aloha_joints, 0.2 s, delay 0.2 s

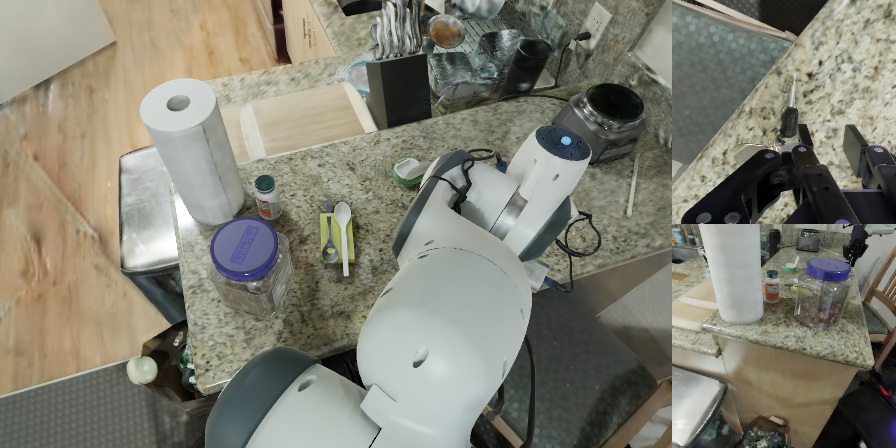R joints 0 13 -6 -109 2 123 -6, 613 -54 61, 2 0 -100, 3 100 0, 30. Camera 134 -2 804, 46 27 -84, 51 -86 0
[0.006, 0.225, -0.102, -1.898, 0.042, 2.141, -0.108, 0.34]

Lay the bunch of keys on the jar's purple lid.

[-0.019, 0.308, -0.125, -1.795, 0.058, 2.102, -0.069, 0.33]
